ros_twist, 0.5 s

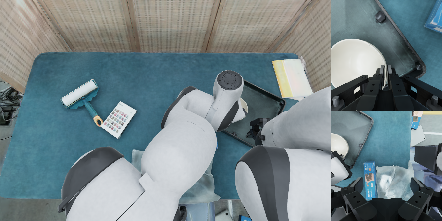R 332 -253 320, 1 -1 -100, -100 -1 -1, 85. L 552 -257 61, 9 -21 -97, -39 89 -22, 5. Camera 226 -19 863, 37 1 -93, 4 -100 1

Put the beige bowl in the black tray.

right_twist: {linear: {x: 0.000, y: 0.000, z: 0.000}, angular: {x: 0.00, y: 0.00, z: 0.00}}
right_gripper: {position: 0.085}
left_twist: {linear: {x: -0.001, y: -0.003, z: 0.001}, angular: {x: 0.00, y: 0.00, z: 0.00}}
left_gripper: {position: 0.000}
